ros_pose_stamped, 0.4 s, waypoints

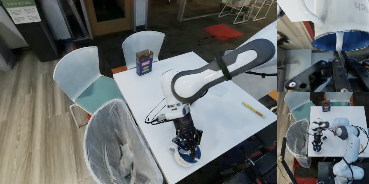R 334 287 107, -80 6 -60, -8 -100 1, 8. Camera 286 562 672, 59 -29 -76, -43 -90 2
pose: {position: {x: 0.3341, y: 0.2870, z: 0.1067}, orientation: {x: -0.893, y: 0.040, z: 0.448, w: 0.014}}
gripper: {position: 0.0079}

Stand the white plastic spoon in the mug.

pose: {position: {x: 0.3312, y: 0.2862, z: 0.1074}, orientation: {x: -0.892, y: 0.040, z: 0.449, w: 0.013}}
gripper: {position: 0.0000}
